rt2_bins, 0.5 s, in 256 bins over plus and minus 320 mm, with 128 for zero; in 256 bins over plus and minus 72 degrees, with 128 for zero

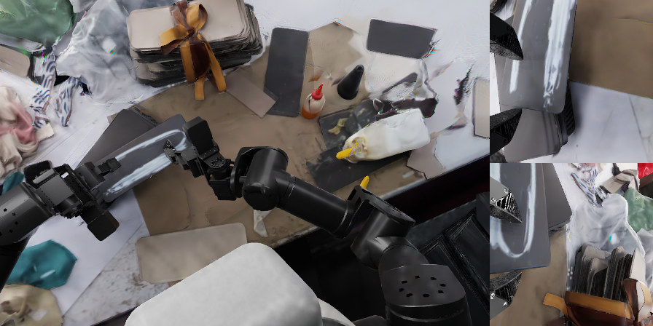R 496 48 104, 71 33 -62, 30 -94 -15, 67. L 447 265 102, 32 -4 -95, -34 93 -15, 66. Camera 174 -42 1023, 22 -6 -97, -26 -96 0

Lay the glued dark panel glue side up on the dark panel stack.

0 133 136 126 128 128 136 77 127 135 126 128 128 135 76
